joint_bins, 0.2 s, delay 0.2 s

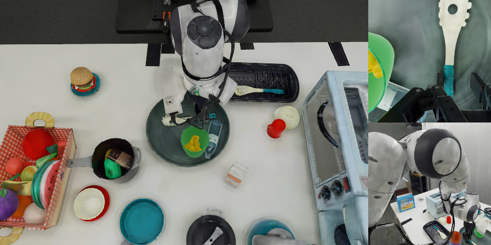R joints -15 35 15 -121 -17 152 -88, 563 5 32, -3 0 -100, -99 -16 2, 41. Camera 964 -36 756, -45 -1 -89, 0 100 -1

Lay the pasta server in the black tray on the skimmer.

128 128 128 129 128 126 129 116
